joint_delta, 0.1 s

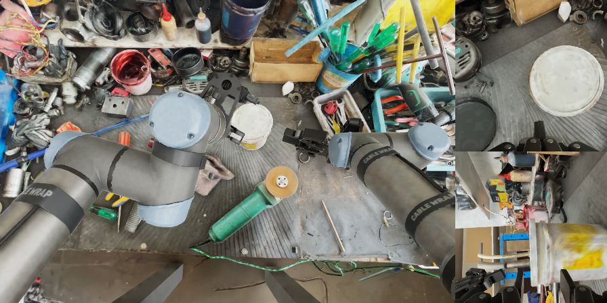R joints -88 -120 -110 -145 203 -103, 536 -172 111, 34 93 -10, -6 -9 -99, 41. L joints -105 -99 -111 -39 85 13, 533 -2 176, 31 -17 -93, -49 -87 0, 0. Camera 305 -19 793, 26 1 -97, 3 -100 0

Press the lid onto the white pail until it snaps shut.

R500502501503499503499 L500500500500500500499
